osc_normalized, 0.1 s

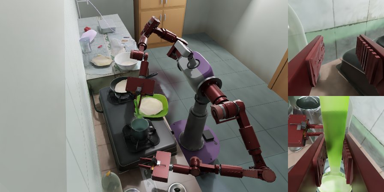R 506 242 450, 36 68 -63, 88 -48 -1, 16. L 537 456 212, 89 -46 -6, -46 -89 -4, 34. Camera 676 1029 1237, -19 -72 -66, -97 26 0

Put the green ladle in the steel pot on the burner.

[-0.002, 0.038, -0.031, 0.008, -0.005, 0.014, 1.00, 0.000, 0.000, 0.000, 0.000, 0.000, 0.000, 0.26]
